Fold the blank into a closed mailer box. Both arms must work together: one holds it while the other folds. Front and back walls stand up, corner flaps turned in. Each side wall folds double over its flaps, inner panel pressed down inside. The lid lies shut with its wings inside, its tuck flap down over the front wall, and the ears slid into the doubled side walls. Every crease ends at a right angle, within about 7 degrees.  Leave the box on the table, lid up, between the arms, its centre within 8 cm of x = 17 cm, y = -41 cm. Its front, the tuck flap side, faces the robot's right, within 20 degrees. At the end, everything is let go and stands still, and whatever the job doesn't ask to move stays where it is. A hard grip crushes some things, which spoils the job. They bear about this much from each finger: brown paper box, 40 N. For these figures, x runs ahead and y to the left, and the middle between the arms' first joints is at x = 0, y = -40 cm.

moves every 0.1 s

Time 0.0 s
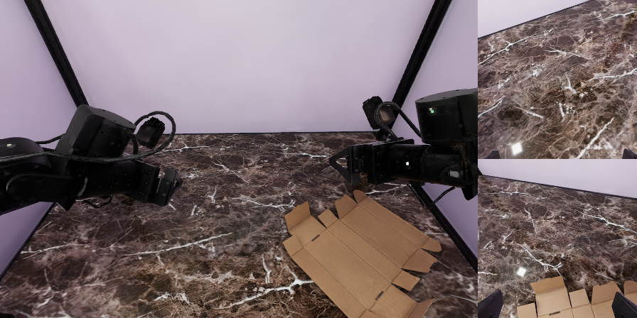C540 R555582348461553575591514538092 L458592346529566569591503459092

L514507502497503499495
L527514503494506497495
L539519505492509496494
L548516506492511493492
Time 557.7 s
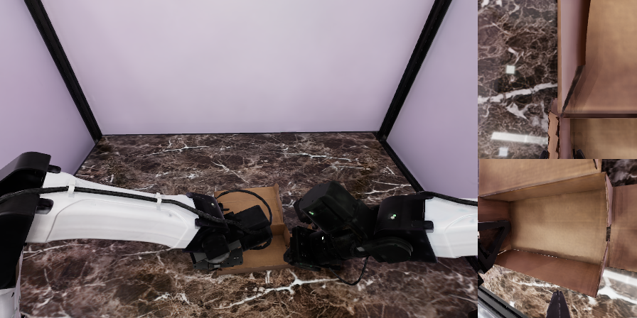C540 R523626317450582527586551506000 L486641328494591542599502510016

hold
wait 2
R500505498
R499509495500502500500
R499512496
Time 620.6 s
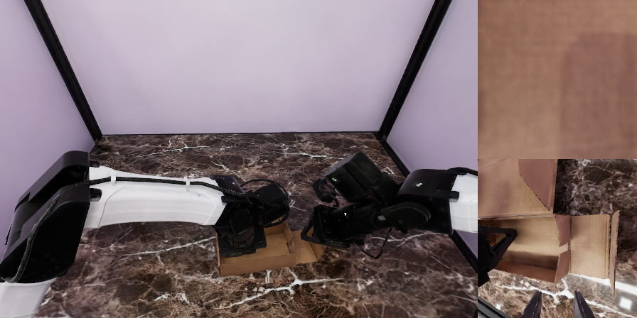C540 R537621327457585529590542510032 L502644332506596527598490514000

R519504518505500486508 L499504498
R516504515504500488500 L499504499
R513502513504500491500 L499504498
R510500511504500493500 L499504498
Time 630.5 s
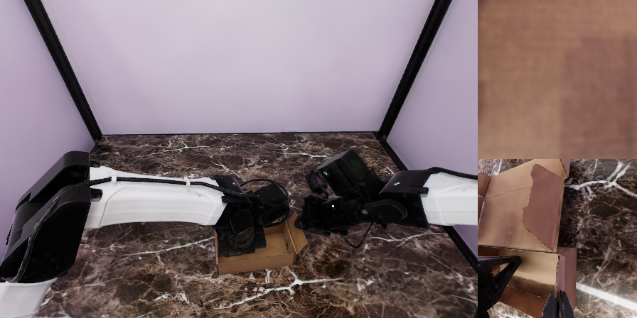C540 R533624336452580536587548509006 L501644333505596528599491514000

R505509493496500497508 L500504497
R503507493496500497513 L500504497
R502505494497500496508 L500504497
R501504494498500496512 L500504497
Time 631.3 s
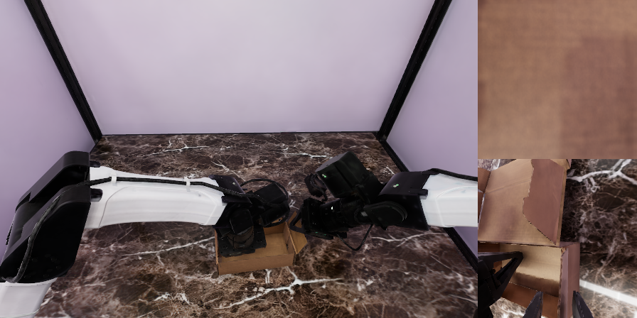C540 R532624334451581534587549508026 L501644333505596528599491514000

R502502499499500496500 L500504497
R502502499499499496500 L500504497
R502502500499500497500 L500504497
R502502501 L500504497
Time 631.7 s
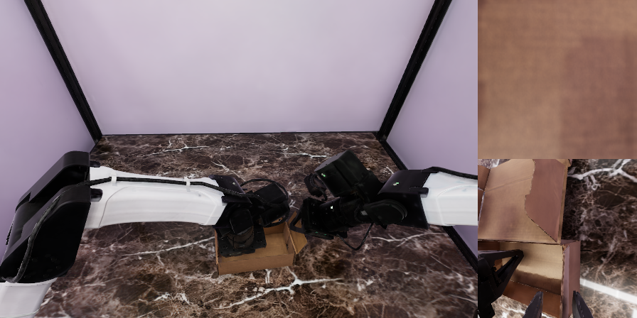C540 R532624334452581533587548508026 L501644333505596528599491514000

R502504501 L500504497
R502504501 L500504497
R501502502 L500504497
L500504497
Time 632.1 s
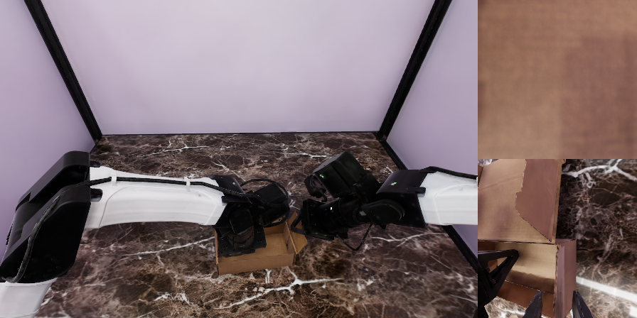C540 R532625334454583532588547507026 L501644333505596528599491514000

L500504497
L500504497
L500504497
L500504497
R496497499500499504500 L500504497499500499500
R491495498500499508500 L500504497499500498500
R488493497500499510500 L500504497499500497500
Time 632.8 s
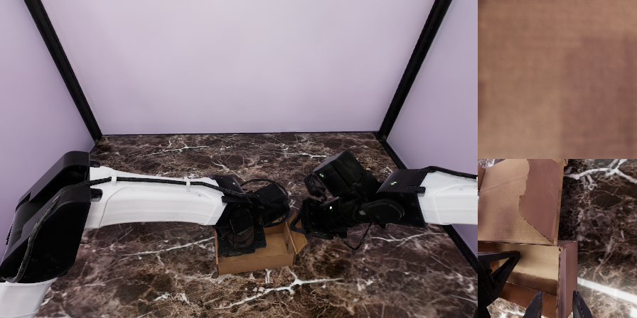C540 R532624334453582533587548508026 L501644333505596528599491514000

R487491497499499511500 L500504497499500496500
R490493496498500512500 L500503497499500495500
R492495494498500512500 L500503497499500495500
R493495494498500513500 L500504497499500495500
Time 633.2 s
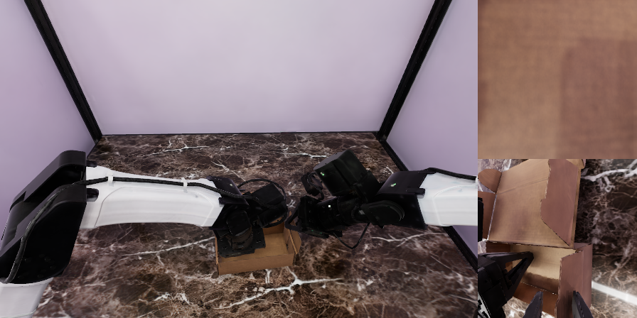C540 R529623334446578532584554508026 L501644333507595529598488514000

R492494494498500514500 L500503497499500495500
R491492496498500515500 L500504497498500496500
R491491497498500516500 L501503497498500497500
R491492497498500516500 L501504496498500497500
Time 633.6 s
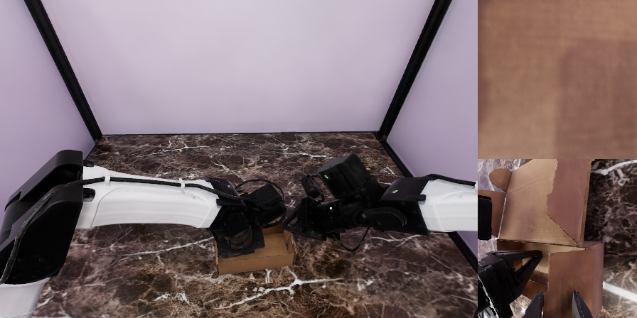C540 R527623334439573531578562507026 L501644333509595530598487513000

R491492496499500516500 L501504496498501497500
R490493496499499516500 L500504497498500497500
R490493496499499516500 L500504497498500497500
R491493497499500516500 L500504497497500497500
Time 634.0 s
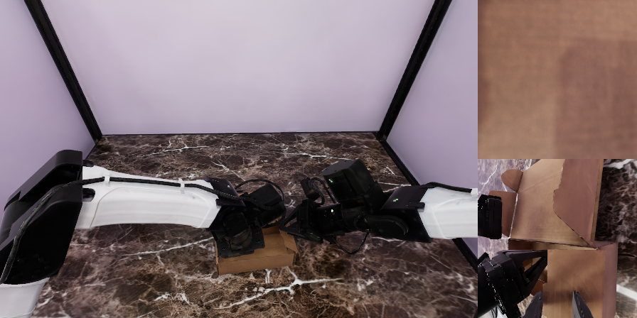C540 R525623333432567530571570506026 L501644333509595530598487513000

R491494497499500516500 L500504497497500497500
R492497497499500515500 L501503497497500497500
R492498498499499513500 L501504495497501497500
R493500498499499512500 L501503495497501497500
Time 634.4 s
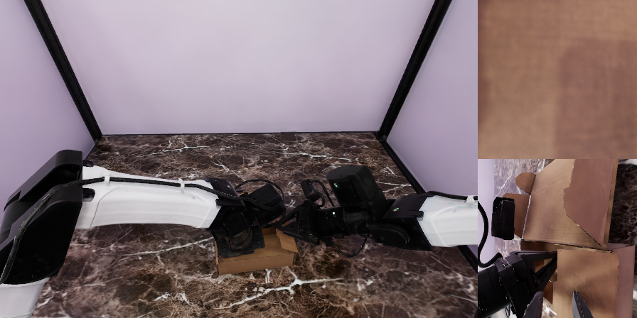C540 R522623333426559531564577506026 L501644333509595530598487513000

R494502497498499511500 L501504496497501497500
R495504496498499510500 L501504496497501497500
R496503496498499509500 L501504495497500497500
R497501497499499507500 L501504495497500497500
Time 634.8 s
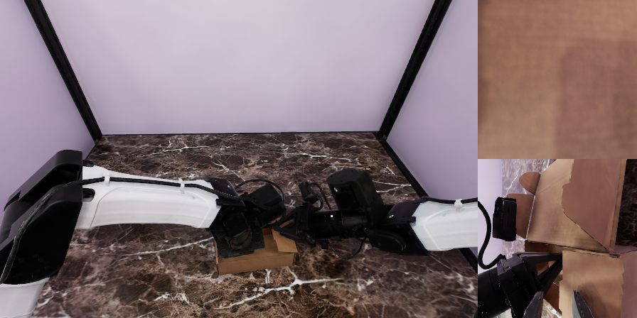C540 R521624333422555530559581505026 L501644333509595530598487513000

R499500497499499506500 L501504495497500497500
R500500497499499505500 L501504496497500497500
R501501496498499504500 L501504496497500497500
R502503495498499503500 L501504496497500497500
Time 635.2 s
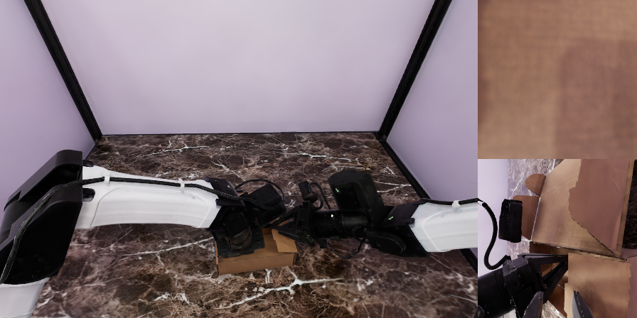C540 R521623333420552531556583505026 L501644333509595530598487513000

R502503495 L501503496497500497500
R501501497 L501504496497500497500
L501504496497500497500
L501504496497500497500
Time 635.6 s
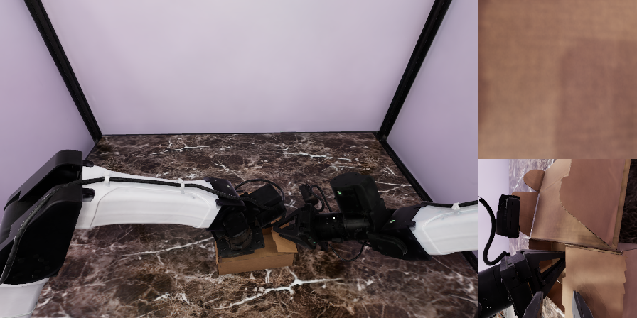C540 R521624332419551529555584505026 L501644333509595530598487513000

L501504495497500497500
L501503495497500497500
L501504495497500497500
L501504496497500497500
R502499501502503497507 L501502497497500497500
R504498502504506495507 L500501498497500497500
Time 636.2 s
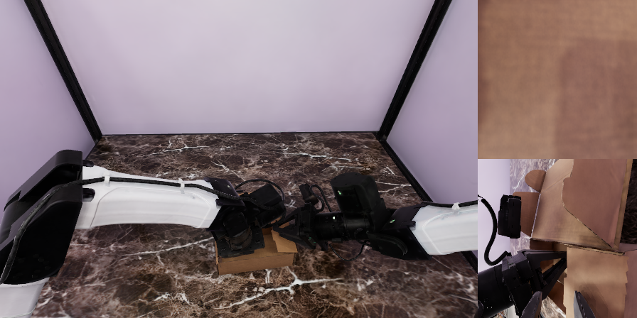C540 R521624333419551530555584505030 L501644333509595530598487513000

R508496502504505490508 L501500498497500497500
R511494502504504485500 L501498498497500497500
R514494502504502480510 L500494498497500497500
R514494504505501476508 L500489497497500497500
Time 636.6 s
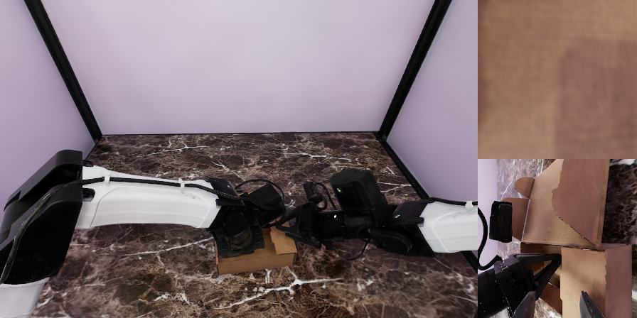C540 R524623334427559534564577503040 L501644333509595530598487513000

R514500502505500475512 L497476495498500496500
R515507499505499474508 L493464494498500495500
R513512498504499476506 L487451492498500493500
R509512499504499478500 L481438491500500491500
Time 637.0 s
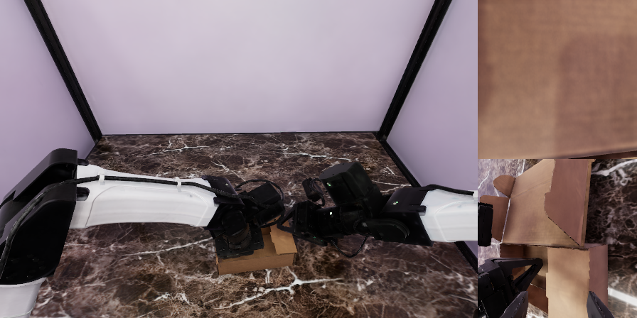C540 R526625334440571536578563506050 L501641331511596526598486513000

R506510501503499483500 L481439495502500491500
R504510501503499485500 L474441495506499488500
R504508501503499486500 L467450494508498488500
R501505502504499487500 L464459493508497489500
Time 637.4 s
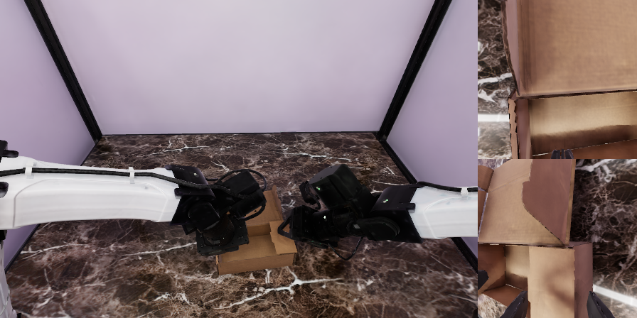C540 R527629333448578536584553506051 L492631326517595527597479512000

R500504502504499487500 L469457497510496485500
R501503502504499488500 L476459501511496482500
R501503502503500488500 L476466501511496483500
R502501502503500490500 L482469504510496485500
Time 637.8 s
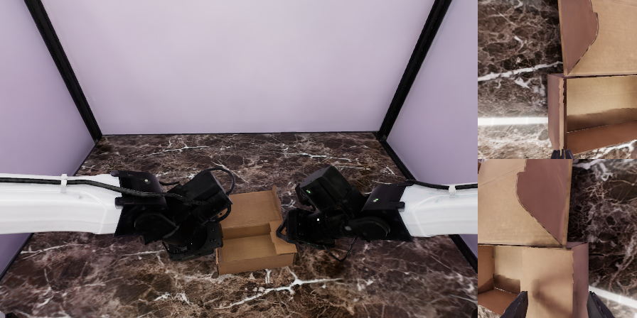C540 R527630333455581536588546507051 L483625323526591532594469512000

R501501502503499488500 L488472506510496484500
R501502502503499487500 L489477506510496484500
R501502502504499487500 L488479506509495485500
R502502501504499488500 L492477506509496486500
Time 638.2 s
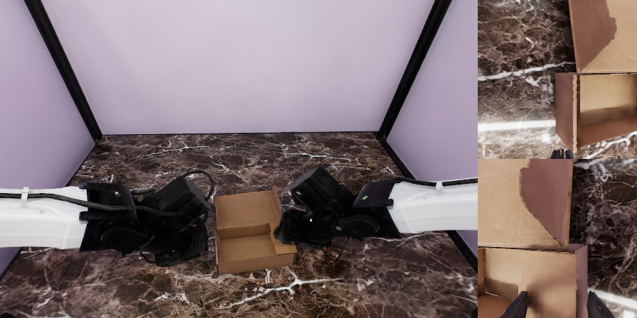C540 R526632333461584537592539507051 L479624322532588536592461511000

R503503501504499485495 L498475509508496487500
R502504502504499483495 L500478509507496490500
R502503502503499485500 L500480509506496492500
R504504501503499484500 L499481508505496493500
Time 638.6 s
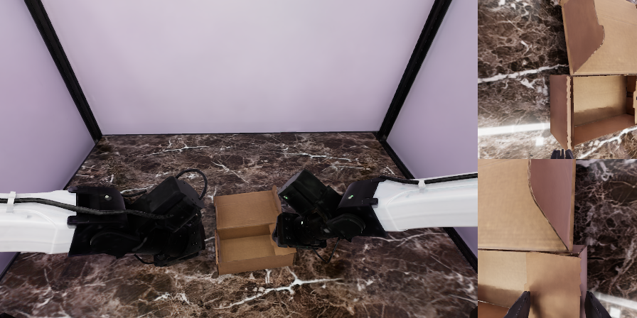C540 R525634333469587538595530508047 L479623322536585538590457510000

R507504501503500483500 L498482508505496493500
R505502502504500486500 L497483507504496494500
R505500501503499489500 L497483507504497495500
R507498500503500492500 L498487506503497496500
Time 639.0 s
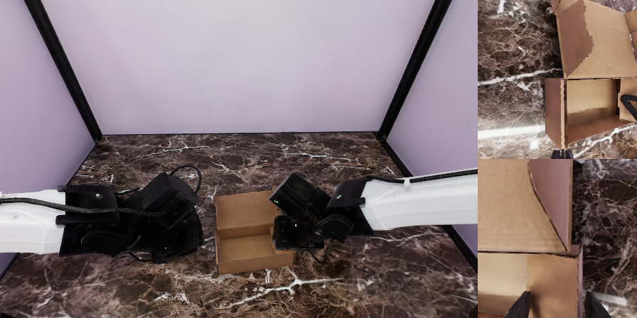C540 R525636333476589538597522509047 L479620323540582541587453511000

R506496501503500493500 L499494504502498498500
R504496502503499494500 L499499502
R503496501502499495500 L499502501
R502496501502499496500 L499503500
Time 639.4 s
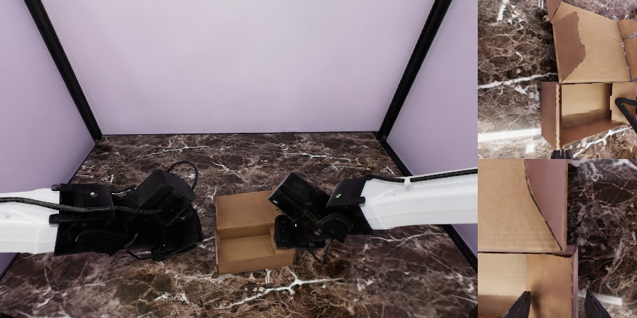C540 R526635334479589539598519509047 L479618324540581543586451511000

R502498500501499497500 L499503499
R502500500 L499502499
hold
hold
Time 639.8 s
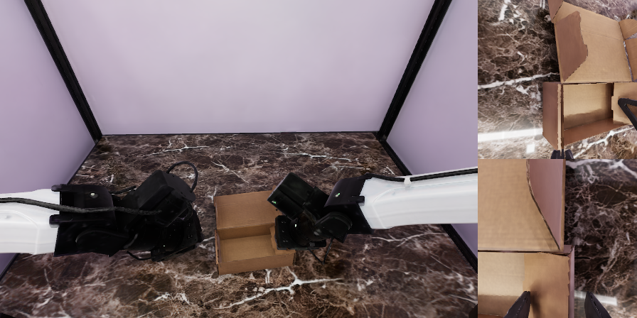C540 R527635334481590540598516510047 L479618324540581543587451511000

hold
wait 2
R499501500500500499495
R499503500501500497495
R499505500501500495492
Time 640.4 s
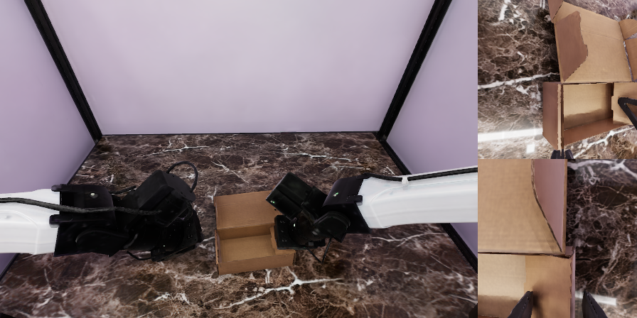C540 R526635334482590540598515510041 L479618324540581543587451511000

R500506499501500493495
R502506499501501492494
R503506500501501492500
R504505499501501493495
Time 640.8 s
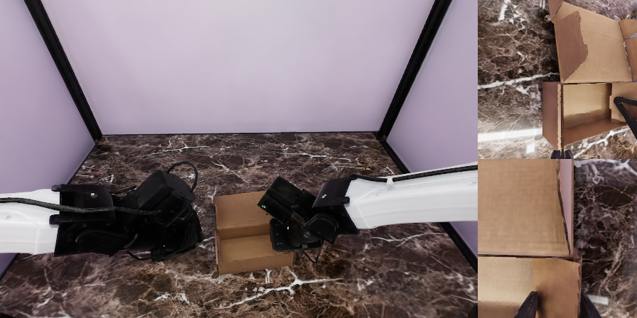C540 R526637334488590541599509511035 L479618324540581543587451511000

R505505499500501494500
R506504499500501495494
R505504499500501496500
R505504499501501496494
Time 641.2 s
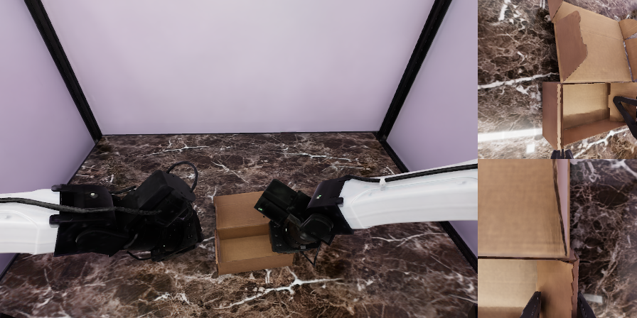C540 R526638334491591541599504511029 L479618324540581543587451511000

R505504499500501497500
R505503499500501497495
R505503500
R504502500
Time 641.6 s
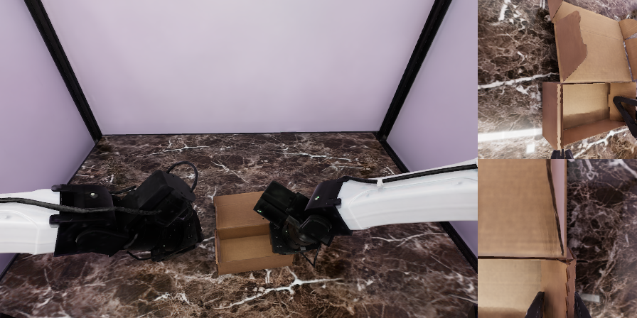C540 R527638334493591541599503511024 L479618324540581543587451511000

R504502500
R504501500
R504501500
R503501500
R503501500
R502501500
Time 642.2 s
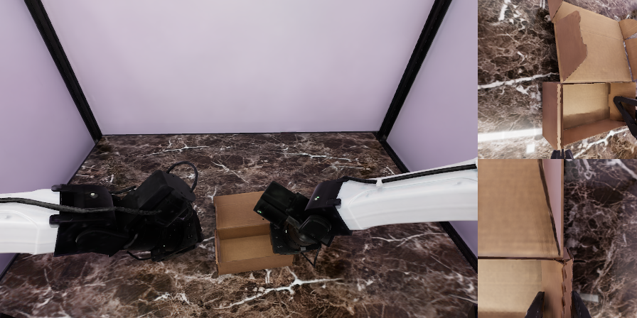C540 R527639334494591541599502511024 L479619324540581543587451511000

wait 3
R501501500500501499500
R502502500
R502502500500501498495
R501501500501501499495
R501500500501500499492
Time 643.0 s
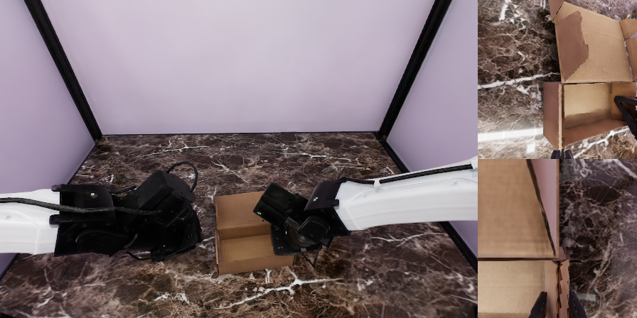C540 R528639334496591541599500510019 L479619324540581542587451511000

R500499500501500500494
R500499499500500500493
hold
hold
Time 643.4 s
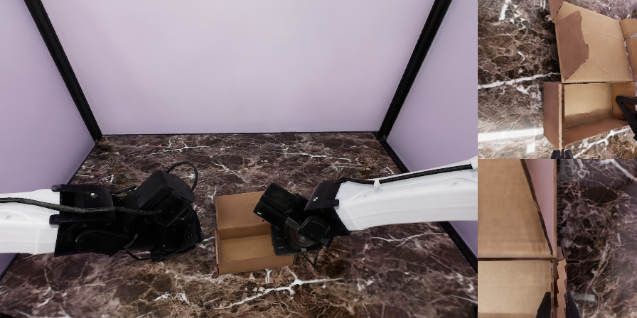C540 R529639334497591542599499510012 L479619324540581542587451511000

R499500499
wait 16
R500500500500500500506
R500500500500500500506
R500500500500500500505
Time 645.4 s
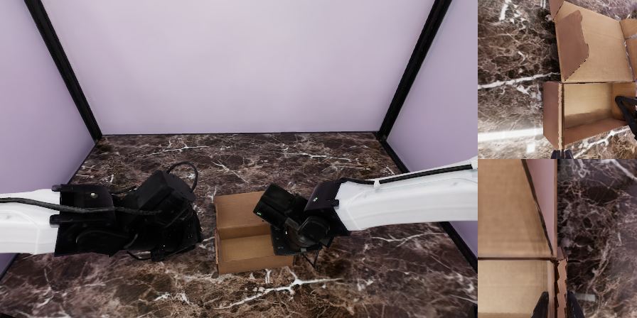C540 R529639334497591542599499510017 L479619324540581542587451511000

hold
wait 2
R500500500500500500506
R500500500500500500506
hold
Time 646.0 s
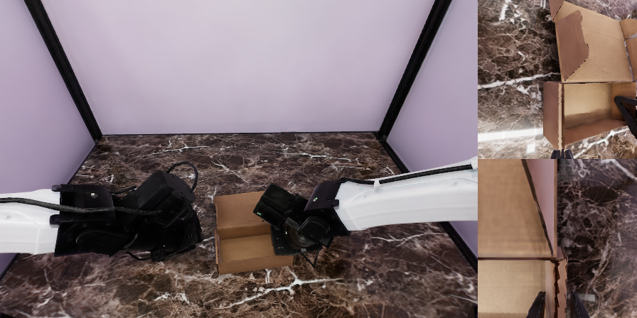C540 R529639334497591542599499510022 L479619324540581542587451511000

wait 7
R500502502
R500504503498500500500
R500506504
R500508505
R500507505499500500495
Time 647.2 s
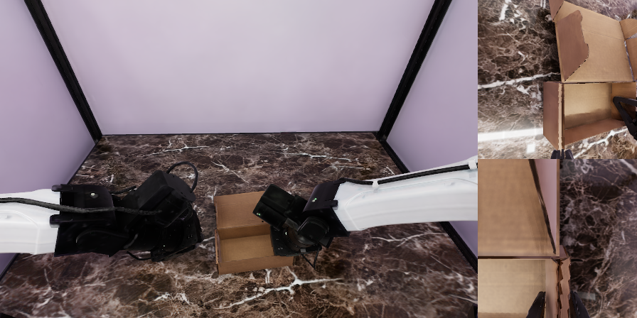C540 R528640333496591540599499510022 L479619324540581542587451511000

R500505505499500500495
R500503505500500500493
R501503505
R501503504
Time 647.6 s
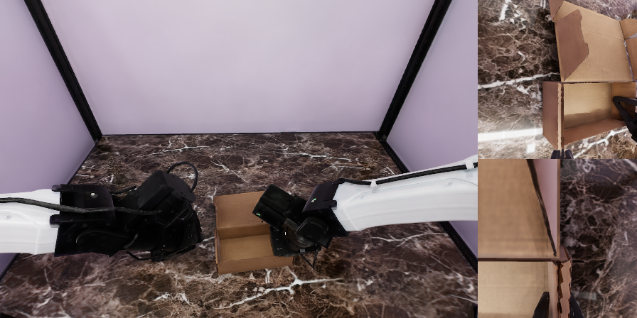C540 R528641334496591540599500510015 L479619324540581542587451511000

R501503504
R501503504
R501502503
R501501501500499499495
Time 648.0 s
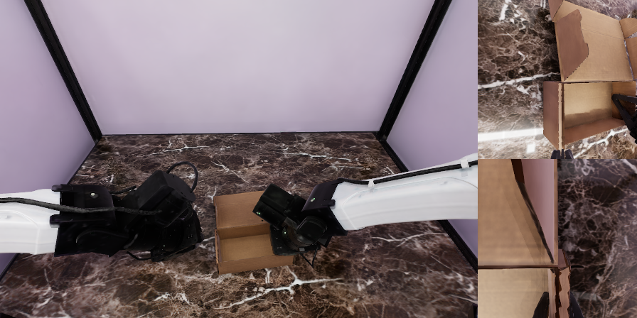C540 R528641335496591540600500510014 L479619324540581542587451511000

R500500500500499499495
R500499500500500500495
hold
hold
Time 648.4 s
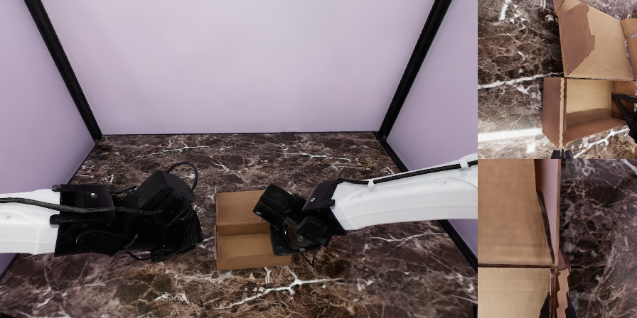C540 R528641335496591540599499510008 L479619324540581542587451511000

hold
hold
hold
hold
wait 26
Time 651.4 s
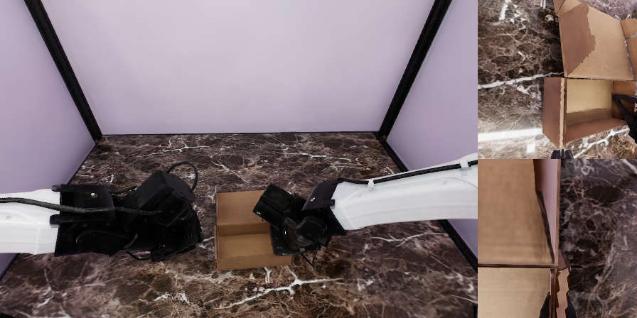C540 R528641335497592540599499510008 L479619324540581542587451512000

R499500500500499500506
R499500500500499500506
R499500500500499500505
hold
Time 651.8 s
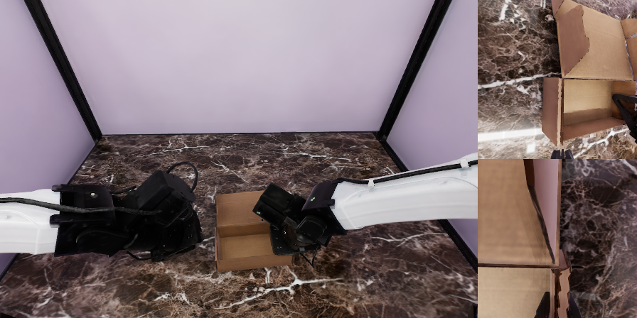C540 R528641335496591540599499510013 L479619324540581542587451512000

hold
hold
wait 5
R500500500500500500511
R500500500500500500511
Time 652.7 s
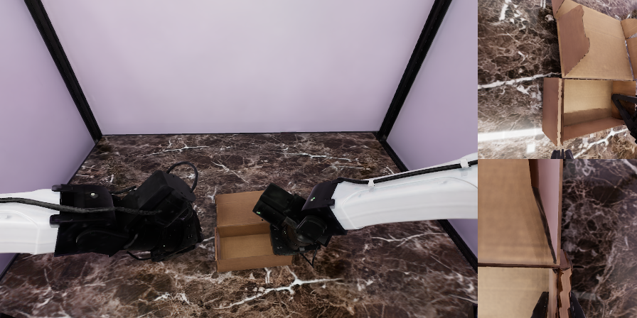C540 R528641335496592540599499510020 L479619324540581542587451512000

R500500500500500500507
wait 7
R501497500
R501494499
R501491499
R501488498
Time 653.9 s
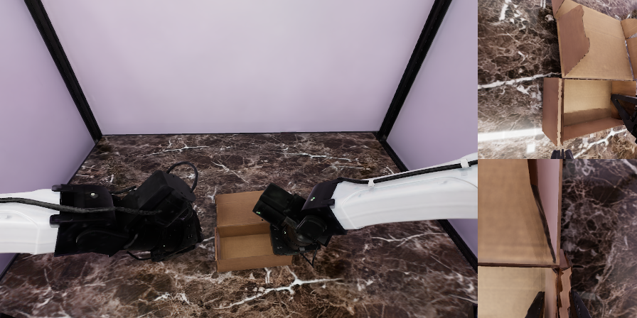C540 R528641335497592540599499510023 L479619324540581542587451512000

R501489499500500500495
R502490499500500500495
R502492499500500500495
R502493499500500500495
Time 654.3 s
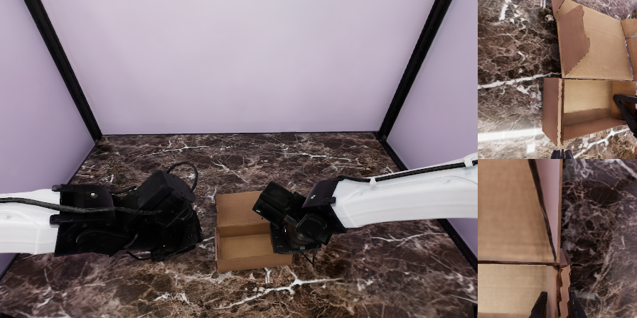C540 R528640335497592540599499510018 L479619324540581542587451512000

R501493499500500500495
R501493499500500500495
R501494499500500500495
R501496500
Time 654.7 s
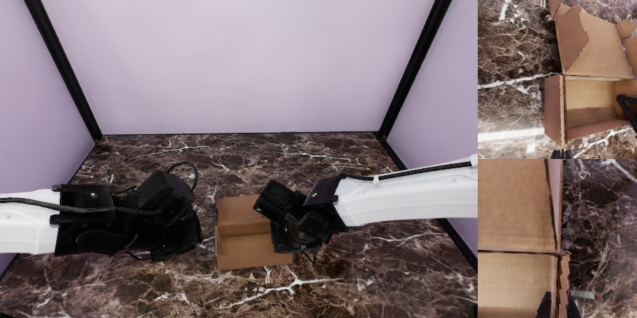C540 R529639334497592540599499510011 L479619324540581542587451512000

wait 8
R499501500
R499502500
R500503500
R500504501
R500504501
R499505500
R499506500
R499507500
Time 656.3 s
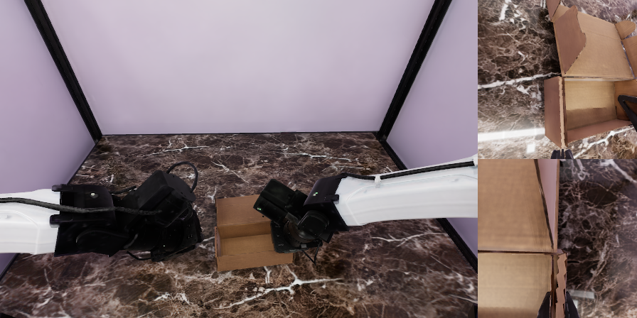C540 R529638334497592540599499510010 L479619324540581542587451512000

R500507500
R500507500
R501507499
R501507499
R501508499
